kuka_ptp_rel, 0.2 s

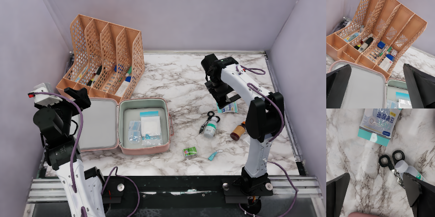R joints 20 114 98 -73 27 88, 374 -211 116, 15 -41 -90, -93 -36 0, 88. L joints 25 34 39 -8 19 -23, 267 361 310, 99 12 -6, 13 -91 40, 89. Camera -172 50 968, 50 -1 -87, -1 -100 1

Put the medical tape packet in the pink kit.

R: PTP_REL {A1 -2.83, A2 0.92, A3 -0.67, A4 0.94, A5 0.82, A6 2.20}
R: GRIP(88.6)
